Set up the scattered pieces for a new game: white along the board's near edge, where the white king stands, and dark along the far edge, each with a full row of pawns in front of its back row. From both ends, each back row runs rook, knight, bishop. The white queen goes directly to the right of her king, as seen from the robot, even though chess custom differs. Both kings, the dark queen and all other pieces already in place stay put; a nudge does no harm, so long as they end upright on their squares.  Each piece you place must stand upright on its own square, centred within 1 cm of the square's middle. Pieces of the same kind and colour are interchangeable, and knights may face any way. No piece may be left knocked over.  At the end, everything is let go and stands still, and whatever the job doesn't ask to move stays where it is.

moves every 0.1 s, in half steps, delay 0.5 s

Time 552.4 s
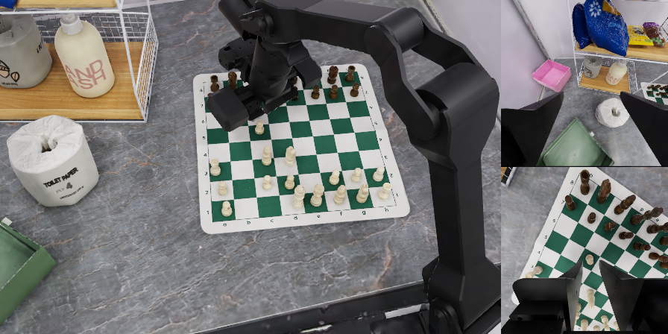C557 R505667383490599514580499560025 L400608353485564576598500519086

R500526500
R500526500
R500516500
R500512500
R500512500
R500510500
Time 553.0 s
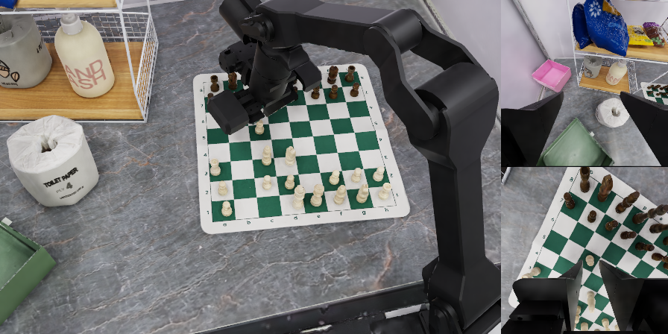C557 R505669383490598514580499560025 L400608353485564576598500519086

R500506500
R500504500500500500474
R500502500498500499474
R501470498498500499489
R501438498500500500492
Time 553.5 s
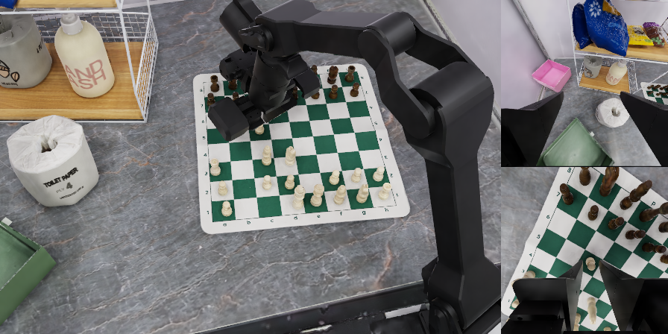C557 R505673383490598514580499560025 L400608353485564576598500519086

R500450500502500501492
R499480502502498501492
hold
hold
hold
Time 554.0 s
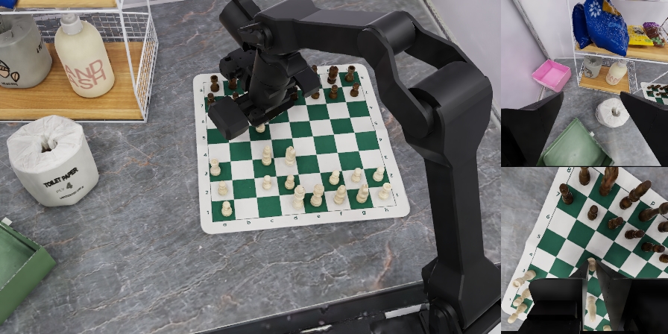C557 R506670383491599514580499560008 L400608353485564576598500519086

R504496493
R520486475
R542474450
R558468430
R567472416
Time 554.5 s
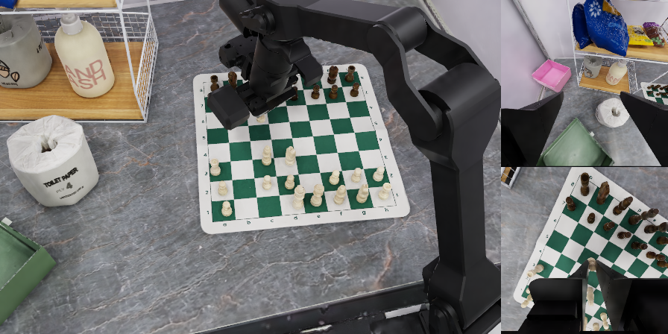C557 R505665383490598514580499560008 L400608353485564576598500519086

R570482412
R565492415
R552498432
R533500458
R514500481
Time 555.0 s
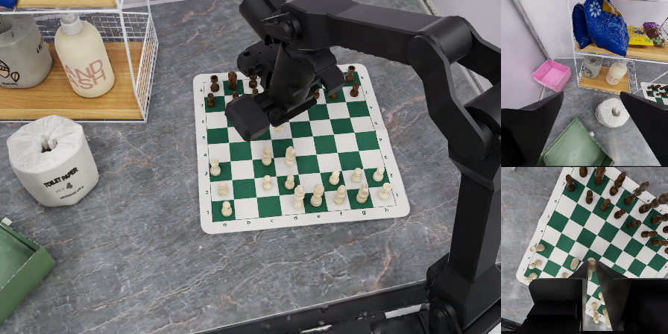C557 R514660372490598514580499560008 L400608353485564576598500519086

R504500495
hold
hold
hold
hold
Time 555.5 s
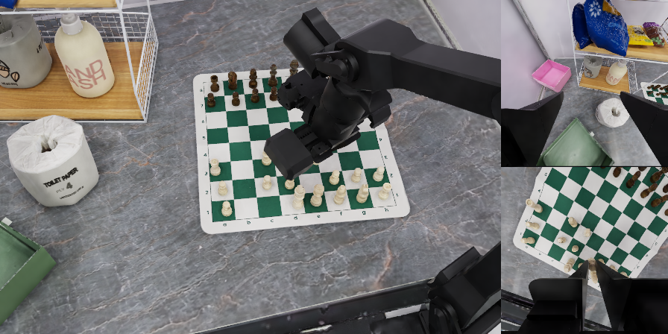C557 R526658357490598515580499560008 L400608353485564576598500519086

R500512500
R499524502
R499530502
R498530501
R498528499
R498528499
R500530500
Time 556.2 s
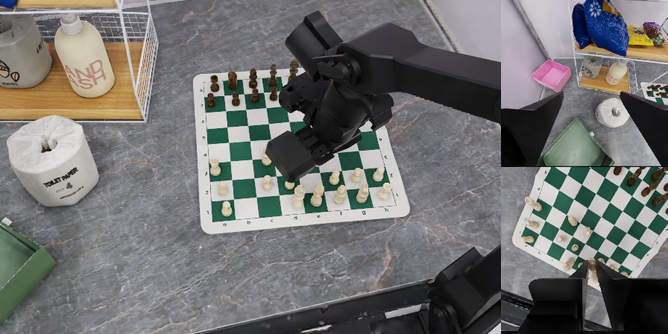C557 R527659356490598515580499560008 L400608353485564576598500519086

R501530498
R501528498
R498524499
R500518500
R500514500
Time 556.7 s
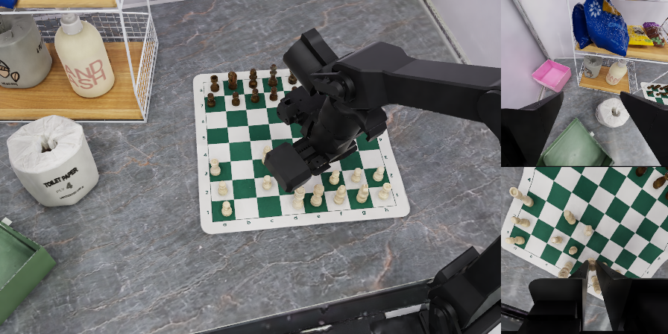C557 R527666356490598515580499560008 L400608353485564576598500519086

R500512500
R500510500
R500506500
R500504500498500499514
R501502498498500499513
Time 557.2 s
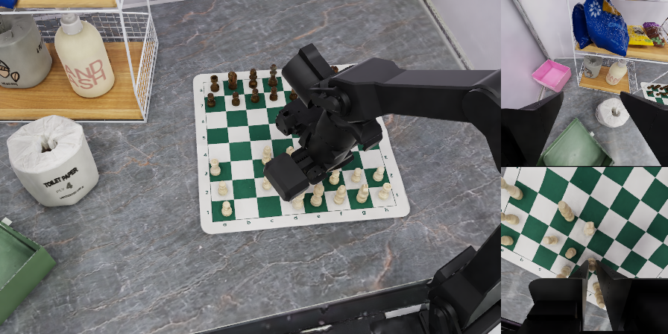C557 R526672356490598515580499560008 L400608353485564576598500519086

R501490498500500500512
R501478498
R494466507500500500508
R487460515500500500508
R491476510500500500505
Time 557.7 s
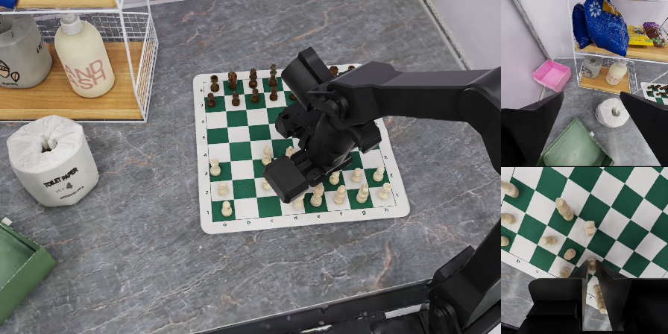C557 R526674357490598515580499560009 L400608353485564576598500519086

R497492503
hold
hold
hold
R490496512501494498500
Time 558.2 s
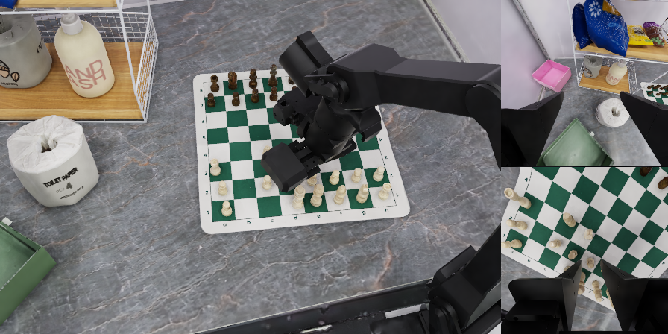C557 R525667358490598515580499560030 L400608353485564576598500519086

R471488535501480498500
R455482551500470500500
R460484544500472500500
R481492522500486500500
R494500505
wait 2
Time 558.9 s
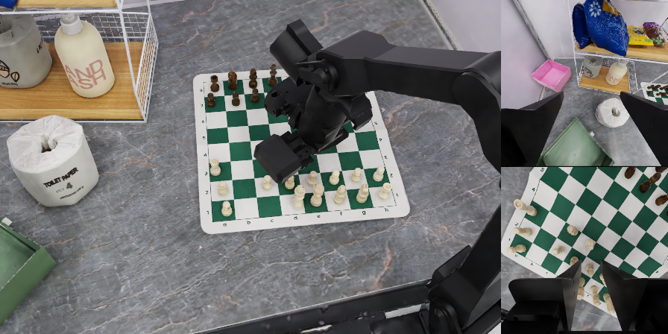C557 R521666362489598514575498567030 L400608353485564576598500519086

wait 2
R500512500
R500524500
R500530500
R500530500
R500522500
R500514500
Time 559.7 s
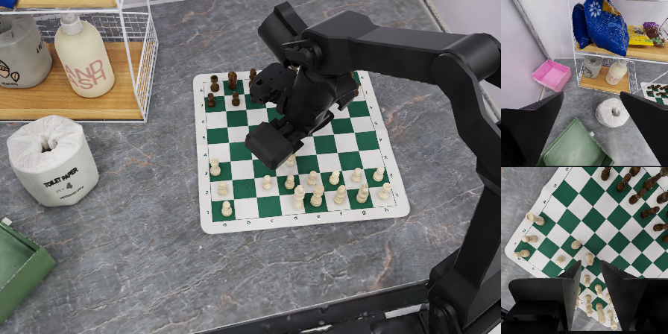C557 R518665367488598513568499573030 L400608353485564576598500519086

R500512500
R501510498
R501506498
R500500500500500500470
R500500500500500500470
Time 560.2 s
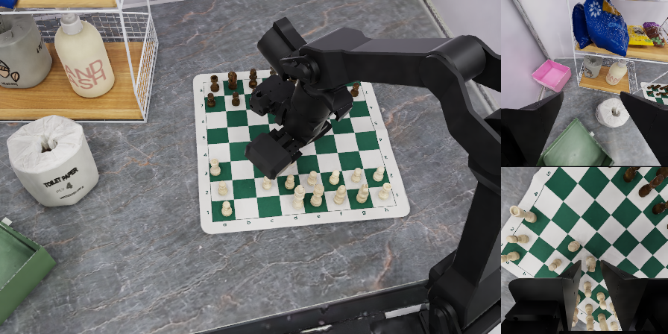C557 R518671367488598513568499573030 L400608353485564576598500519086

R498474499500500500486
R498446499500500500489
R486412485500500500489
R477396466500500500489
R482432476
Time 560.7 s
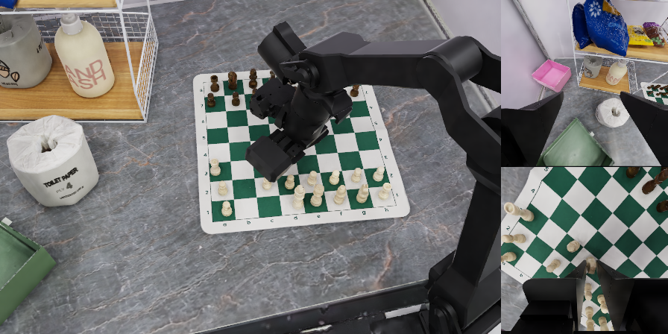C557 R518672366488598513568499573013 L400608353485564576598500519086

R493476494
R502500501
hold
hold
hold
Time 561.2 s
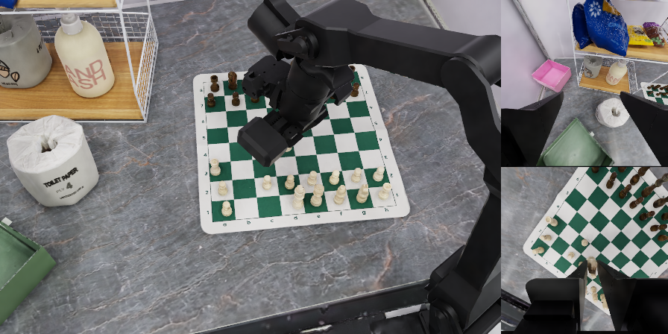C557 R515656363488599512568499573012 L400608353485564576598500519086

R492506493500492500490
R472522475501468498490
R450540450499442498490
R439554430499424498490
R442554422499420498490
R452548429500428500490
R471532452500452500490
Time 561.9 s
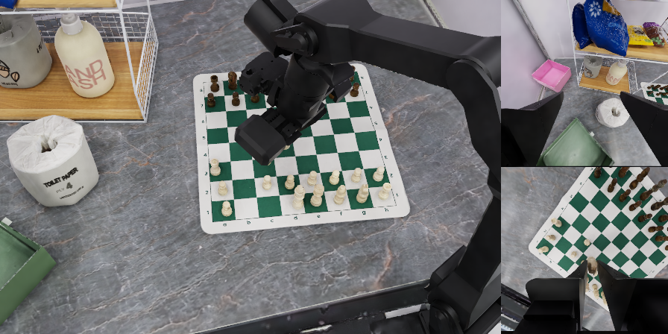C557 R514655361488598512565499576012 L400608353485564576598500519086

R490514478500480500490
R499504496
hold
hold
hold
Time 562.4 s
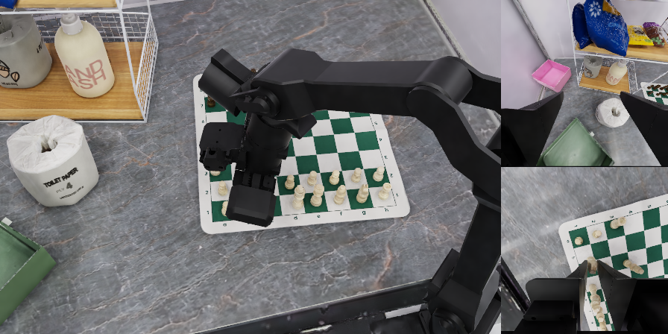C557 R501667345484599503510498599012 L400608353485564576598500519086

R500512500
R499522504
R499518502
R500512500
R500512500
R500510500
R501506498
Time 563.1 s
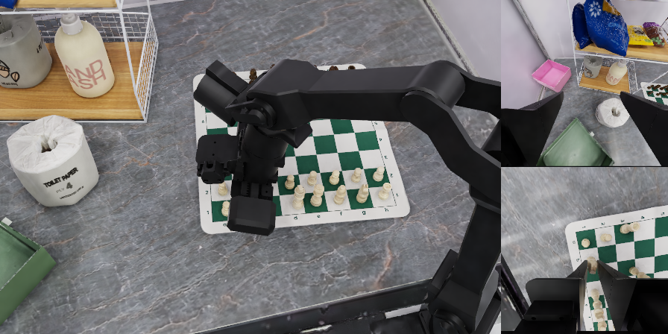C557 R500669344484599502505498600012 L400608353485564576598500519086

R500502500500500500517
R498502499500500500517
R498470499500500500516
R501436498
R469426493
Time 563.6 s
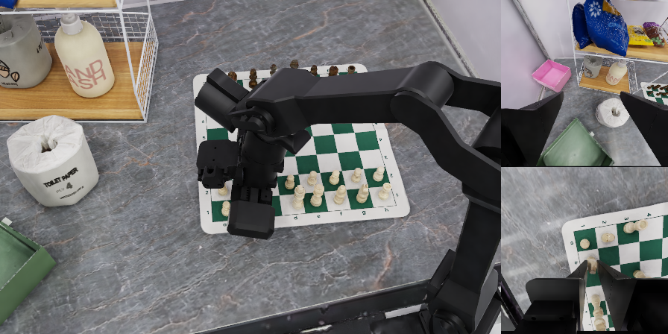C557 R500672344484599503505498600012 L400608353485564576598500519086

R438434484
R451462490
R485488495
hold
hold
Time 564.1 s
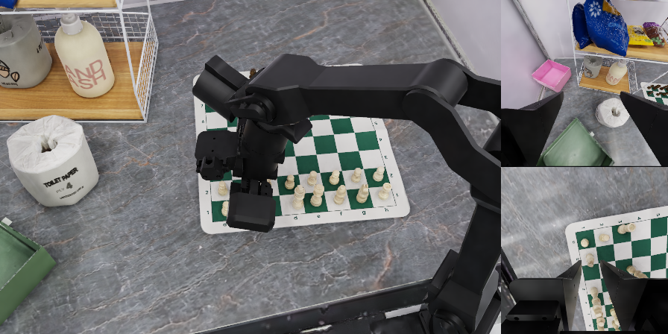C557 R499665344484599502505498600029 L400608353485564576598500519086

hold
hold
R500514500
R500526500
R500532500
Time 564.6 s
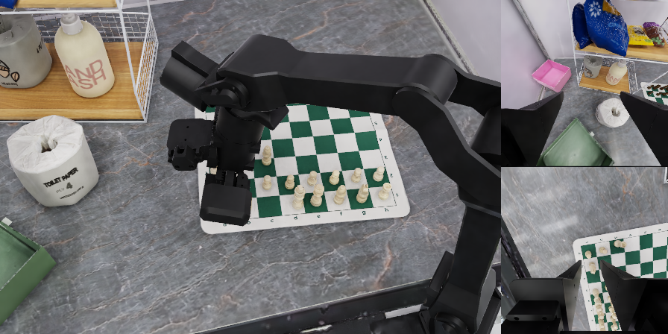C557 R492658342484599503506498600029 L400608353485564576598500519086

R500530500
R500526500
R500526500
R499528502
R500530500
R500532500
R500528500
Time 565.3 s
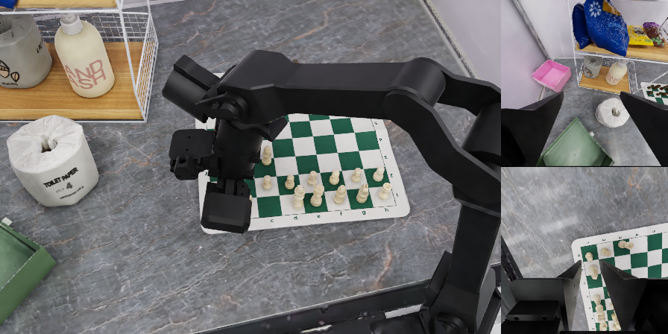C557 R492663342484599503506498600029 L400608353485564576598500519086

R500520500
R500514500
R501510498
R500506500
R500504500500500500471
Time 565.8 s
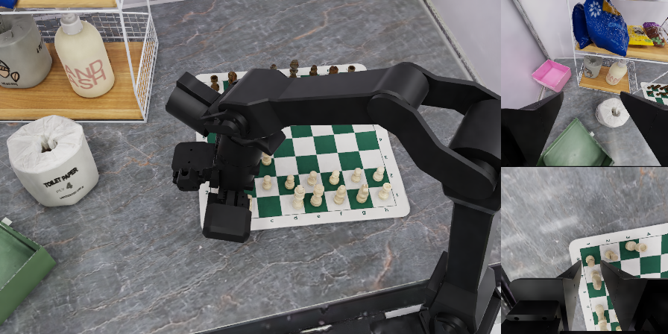C557 R492671342484599503506498600029 L400608353485564576598500519086

R500502500500500500471
R500468500500500500486
R501436498500500500492
R509438513500500500492
R519456528500500500492
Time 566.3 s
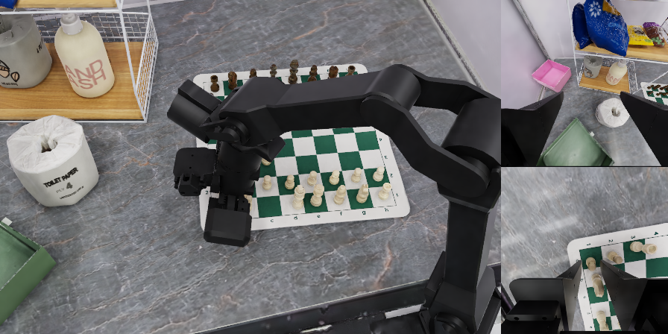C557 R492674342484599503506498600029 L400608353485564576598500519086

R516480524
R504492507
hold
hold
hold
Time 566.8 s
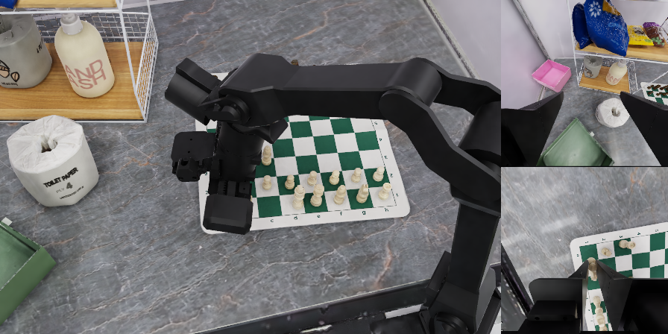C557 R493665344484599503506498600008 L400608353485564576598500519086

hold
R505500510
R513500520
R515500525
R515500525
R515500525
R514500523
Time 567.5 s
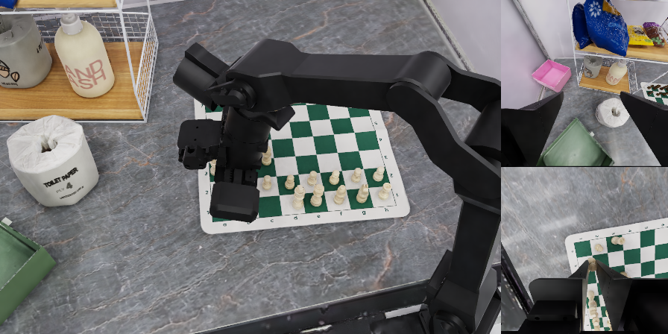C557 R495663346484599503505498600008 L400608353485564576598500519086

R509512513
R501524504
R501532498
R501532498
R502530501
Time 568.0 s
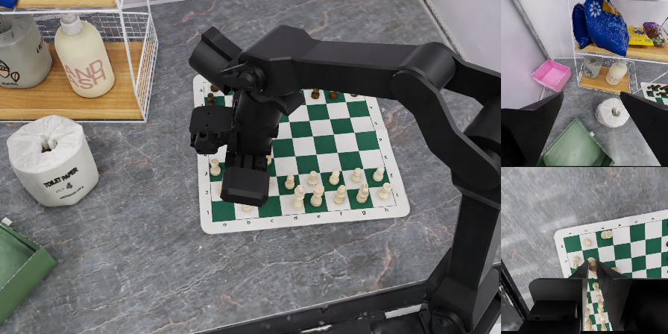C557 R499663352484599503506498600008 L400608353485564576598500519086

R502530501
R500524500
R500516500
R500512500
R500510500
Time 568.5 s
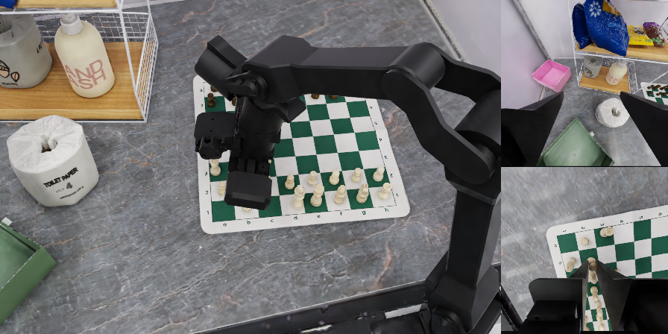C557 R499668353484599503506498600008 L400608353485564576598500519086

R500506500
R500504500500500500514
R500504500500500500513
R502490499500500500512
R502478499
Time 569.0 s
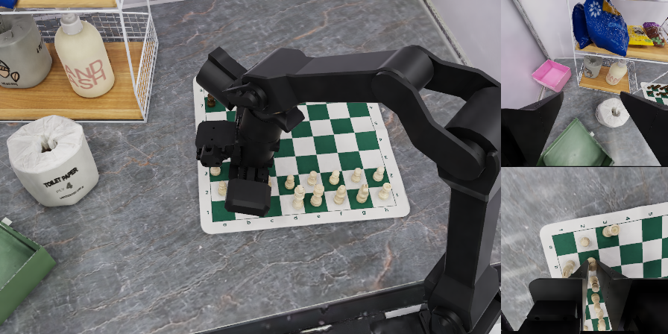C557 R499673353484599503506498600008 L400608353485564576598500519086

R492456506500500500505
R482446511500500500505
R485462508
R495488503
hold
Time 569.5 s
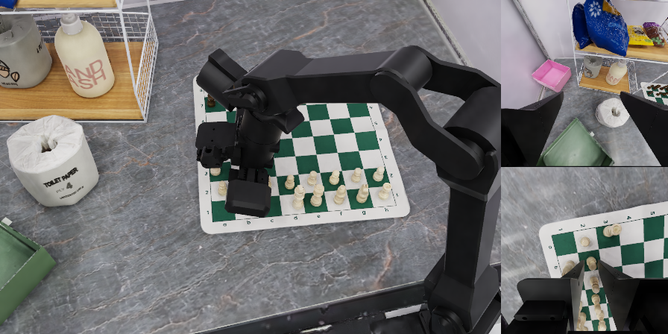C557 R499673353484599503506498600021 L400608353485564576598500519086

hold
hold
R487502509500506500500
R460504528500520500500
R437506542499530502500
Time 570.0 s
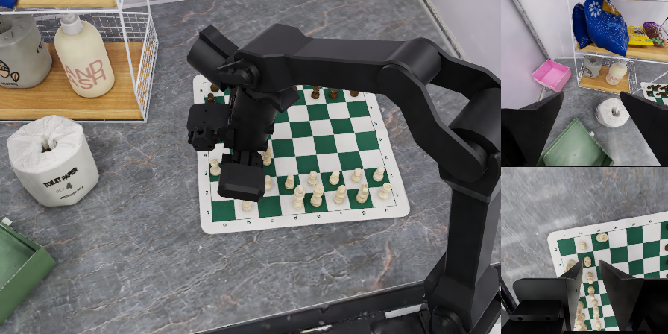C557 R497665355484599503505498600025 L400608353485564576598500519086

R446506534499526502500
R474502517499514502500
R494500505
hold
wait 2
R499512502
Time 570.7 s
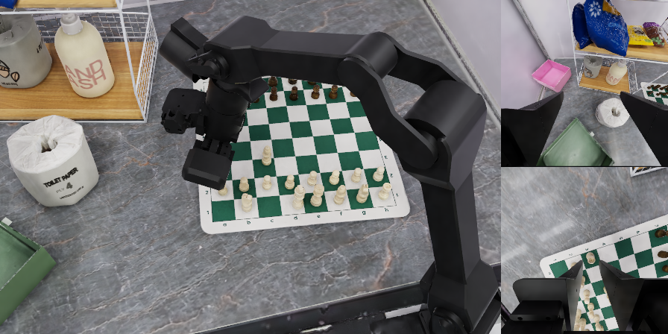C557 R487666361484599505522499598025 L400608353485564576598500519086

R500524500
R502532499
R502528499
R500520500
R498516499
R500510500
R502506499
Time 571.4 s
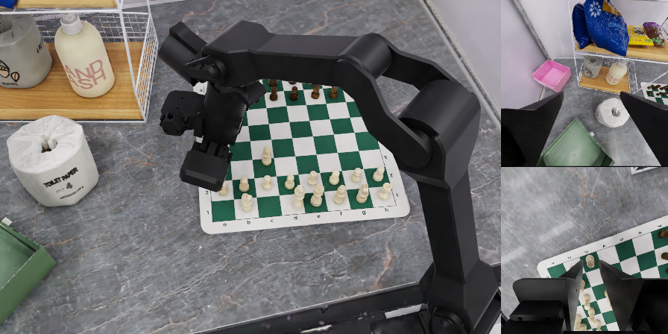C557 R487669361483599505523499597025 L400608353485564576598500519086

R500504500500500500474
R500504500500500500474
R500474500500500500488
R502448499500500500491
R509430463500500500491
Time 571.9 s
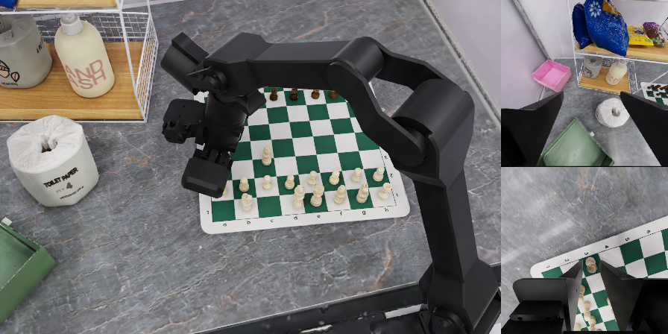C557 R487673361484599505523499597025 L400608353485564576598500519086

R518430424500500500491
R511460443
R504490480
hold
hold
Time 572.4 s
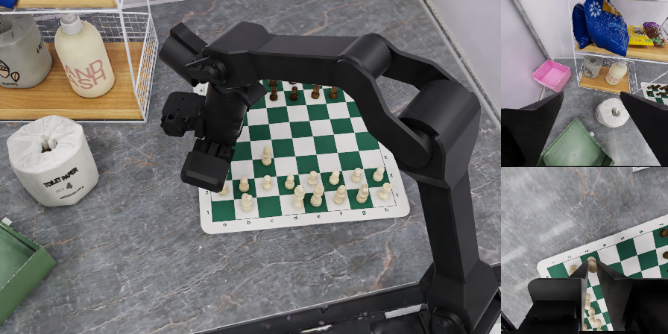C557 R487667360484599505523499597009 L400608353485564576598500519086

hold
hold
R501508490
R505516483
R504520478
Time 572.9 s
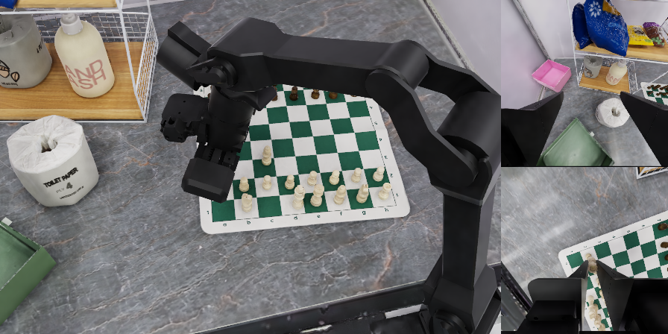C557 R489659352484599505523499597009 L400608353485564576598500519086

R504520480
R502512486
R502514486
R505516485
R506522479
R504520478
R502512486
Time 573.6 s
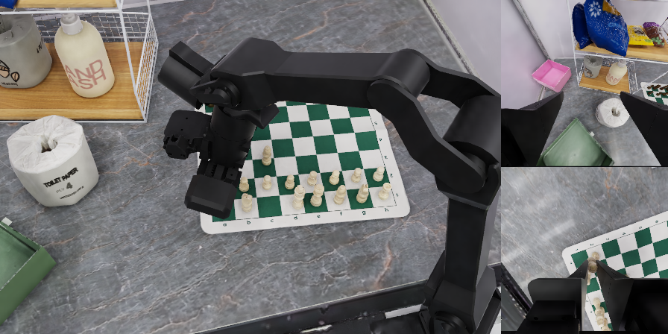C557 R490663348484599505522499597009 L400608353485564576598500519086

R500516494
R500522500
R499522502
R499516502
R500512500
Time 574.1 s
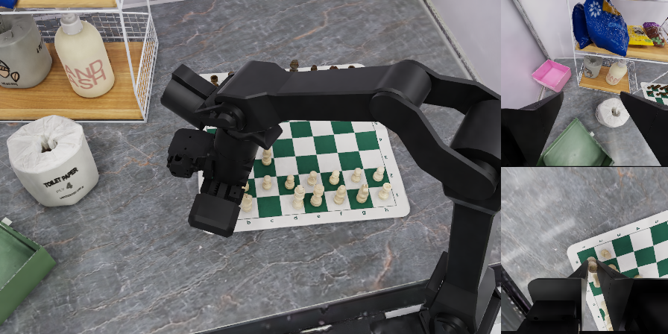C557 R491668343484599505522499597009 L400608353485564576598500519086

R500510500
R500506500
R500502500500500500519
R500500500500500500519
R500472500500500500517
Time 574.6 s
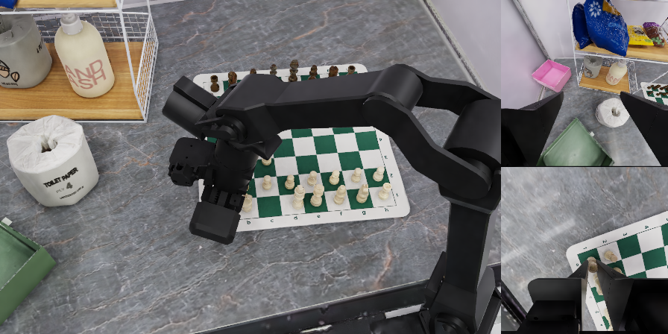C557 R491672343483599505522499597009 L400608353485564576598500519086

R501446498
R505448510
R513466519
R510484515
R503494505
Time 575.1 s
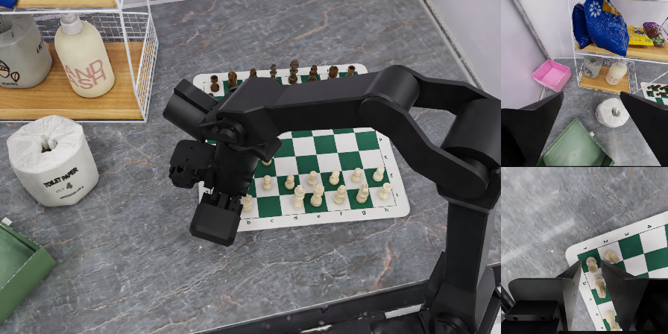C557 R491673343483599505522499597029 L400608353485564576598500519086

hold
hold
hold
R506498514
R528494548
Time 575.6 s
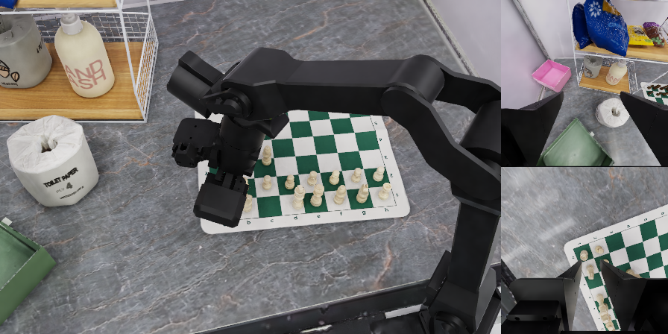C557 R493664346484599505523499597028 L400608353485564576598500519086

R552488584
R570486600
R569486589
R551490559
R522496525
R503498505
hold
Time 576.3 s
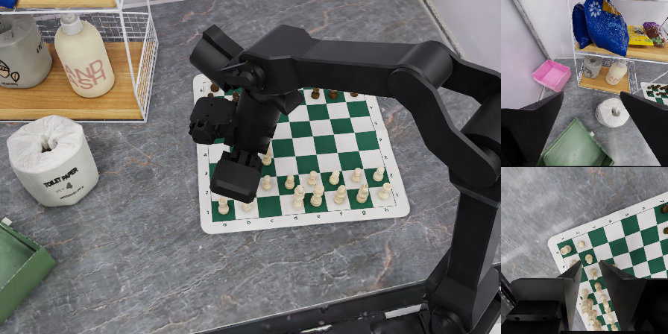C557 R500663357484599505523499597028 L400608353485564576598500519086

hold
hold
R498510499
R498524499
R501532498
